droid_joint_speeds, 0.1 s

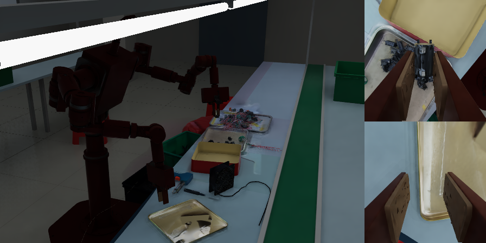R joints 7 47 6 -72 70 77 -24, 508 -477 53, 15 -11 -98, 80 -57 19, 27. L joints -12 89 -35 -65 -64 97 0, 550 161 212, 16 -27 -95, -81 -58 2, 14. Camera 1024 -1678 861, -32 88 -34, 94 34 0

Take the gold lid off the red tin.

[0.00, 0.00, 0.00, 0.00, 0.00, 0.00, 0.00, 0.64, 0.16, 0.56, 0.56, 0.91, 0.02, -0.57, 0.02, 1.00]
